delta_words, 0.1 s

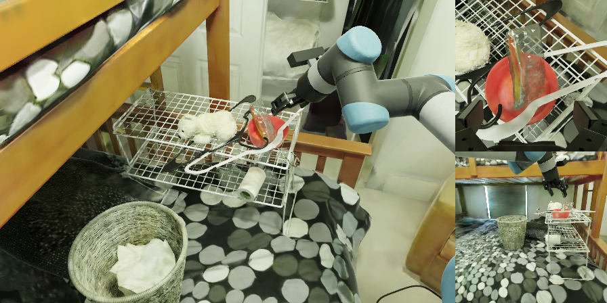R 161 497 766, -33 81 48, 87 6 49, 85. Camera 989, 0 65 76, 100 0 0

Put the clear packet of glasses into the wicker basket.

R left 28 up 7 away 47 tipaway 6 ccw 6
